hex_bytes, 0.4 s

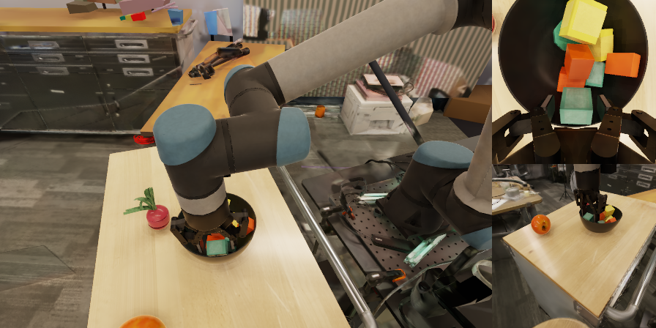R -58 476 316, 6 99 10, 99 -7 9, 53. Camera 547, 0 65 76, 100 0 0

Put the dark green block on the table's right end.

7FF803804800800800E55
